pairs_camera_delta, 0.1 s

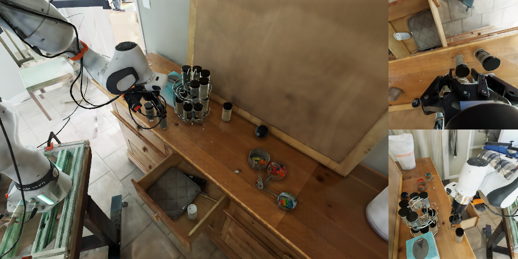R -152 -78 947, 21 56 81, -56 -61 56, 60. Camera 736, 0 -68 -74

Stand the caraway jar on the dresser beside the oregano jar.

position x=-7 y=-48 z=-58 rotation rx=+0.5 ry=-3.7 rz=-4.1 grip=+1
